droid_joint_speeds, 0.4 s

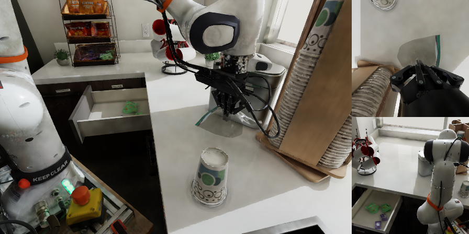R joints -12 7 -29 -125 8 135 -32, 432 -361 85, 7 -1 -100, 26 97 0, 7. Camera -64 -502 407, 68 48 -55, 58 -81 0

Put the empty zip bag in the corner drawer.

[0.00, 0.00, 0.00, 0.00, 0.00, 0.00, 0.00, 1.00]
